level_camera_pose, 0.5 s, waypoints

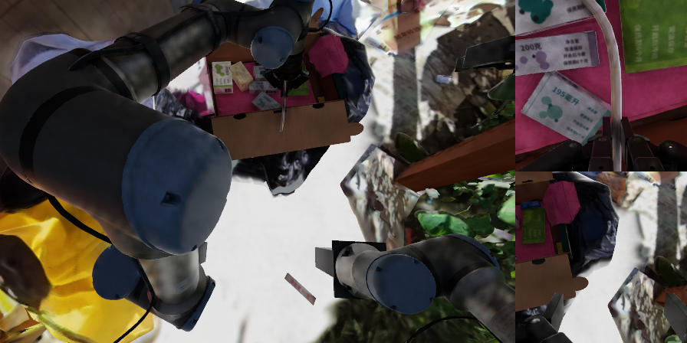R 368 331 269, 1 87 49, 100 2 -5, 88. L 71 657 448, -1 99 -11, 100 0 -7, 10. Camera 1201, -2 96 27, 100 2 0
R592583317501587549600502495088 L518664362499599489600500493010

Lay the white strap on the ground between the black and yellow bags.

L513644360499599490600500493000
